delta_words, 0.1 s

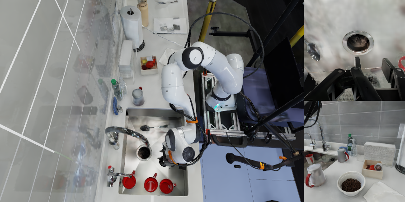R 59 1235 250, -34 92 18, -27 9 -96, 38. Camera 1262, 0 89 45, 100 0 0

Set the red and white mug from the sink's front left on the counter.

R right 12 down 12 near 34 tipnear 3 ccw 2 tipright 7 open 1
